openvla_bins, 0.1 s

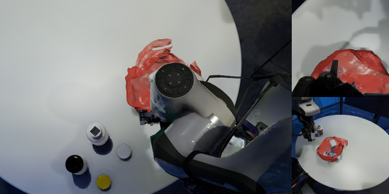R 54 58 1057, 0 26 97, -98 17 -4, 78. Camera 1184, 0 -25 -97

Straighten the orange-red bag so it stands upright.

128 126 119 128 128 128 255
